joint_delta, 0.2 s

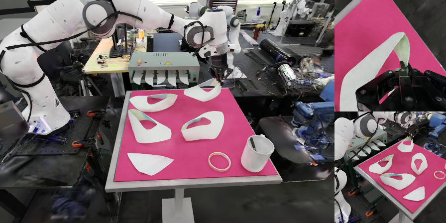R joints 25 62 -27 -54 22 125 133, 836 138 151, 25 -3 -97, 73 -66 20, 6. Camera 531 -680 632, 2 78 -63, 100 -4 0

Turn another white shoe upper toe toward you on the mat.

R503508484490530544624495
